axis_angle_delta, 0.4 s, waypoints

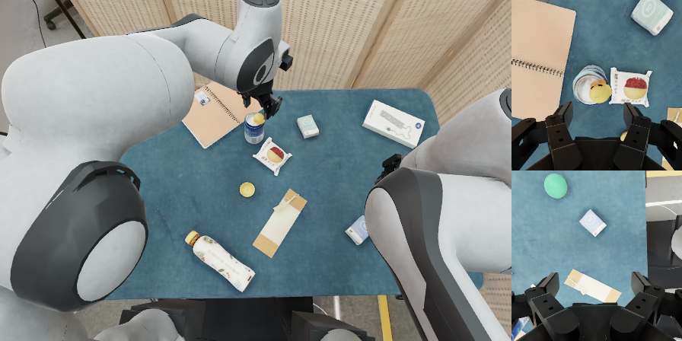R 329 -244 308, 1 -1 -100, -100 0 -1, 85. L 613 32 186, -1 -1 -100, -52 -86 1, 60. Camera 160 3 840, 38 2 -93, 10 -100 2

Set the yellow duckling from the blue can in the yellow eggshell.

left position: 0.5 -0.6 -1.7; rotation: 0.06 0.00 1.00 3.5; gripper: 6.0
